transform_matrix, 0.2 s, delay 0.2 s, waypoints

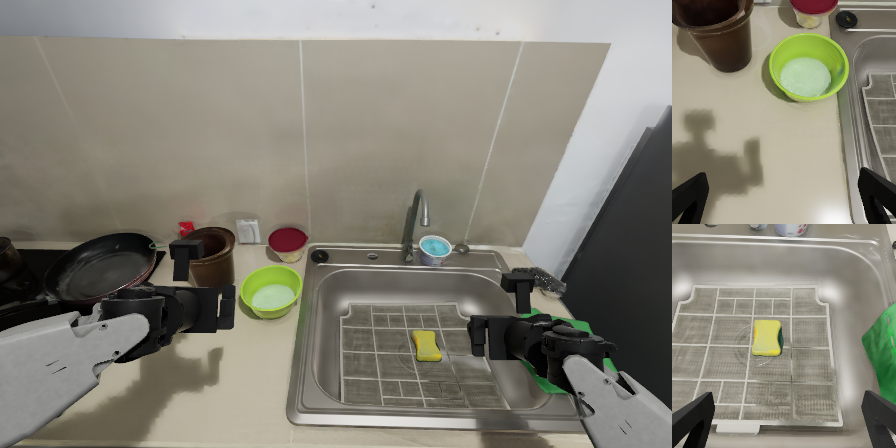R 541 -244 211, 74 -1 -68, 0 -100 1, 89. L 540 281 277, 73 -2 -69, -1 -100 1, 90. Base. Head 0 36. Camera 153 60 730, 81 -1 -59, 0 -100 1
right matrix: 0.675 -0.002 0.737 0.541 0.005 -1.000 -0.007 -0.244 0.737 0.009 -0.675 0.211; gripper: 0.089
left matrix: 0.687 -0.012 0.727 0.540 -0.001 -1.000 -0.016 0.281 0.727 0.011 -0.687 0.277; gripper: 0.090
base: 0.000 0.000 0.000
head: 0.000 0.620

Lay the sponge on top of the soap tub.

right matrix: 0.673 -0.003 0.740 0.541 0.005 -1.000 -0.010 -0.244 0.740 0.010 -0.673 0.212
left matrix: 0.685 -0.010 0.729 0.540 0.007 -1.000 -0.020 0.281 0.729 0.019 -0.684 0.278; gripper: 0.089
base: 0.020 0.005 -0.003
